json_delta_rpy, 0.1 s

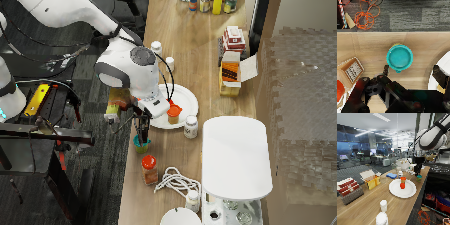R 555 -170 77, -3 1 -100, 2 100 1, 73. Camera 684 -959 1147, -4 63 -77, 100 6 0

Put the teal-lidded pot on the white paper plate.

{"arm": {"position": {"x": -1.5, "y": -2.3, "z": -1.2}, "rotation": {"roll": -0.2, "pitch": -0.1, "yaw": 0.2}, "grip": 0.90}}
